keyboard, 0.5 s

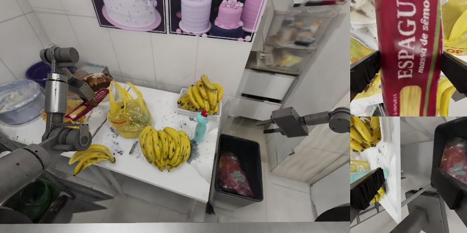R 446 676 523, -60 72 35, 71 68 -18, 65. L -457 617 652, 10 98 17, 88 -1 -48, 73. Base. Camera 807, 0 75 66, 100 0 0

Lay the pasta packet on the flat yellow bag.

R> x1 L> a22 r7 w8 q6 x11
